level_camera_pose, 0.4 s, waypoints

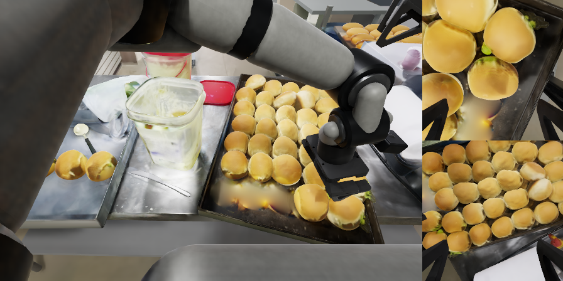R 356 153 458, -36 91 21, 50 0 86, 89. L 245 371 251, 25 97 3, 8 1 -100, 89. Base. Camera 500, 0 71 70, 100 0 0
R589538364464591521550500586089 L561593313525597503508501400089 B500500500

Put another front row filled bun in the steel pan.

R589538364464591521551500586089 L561594313525597503508501400090
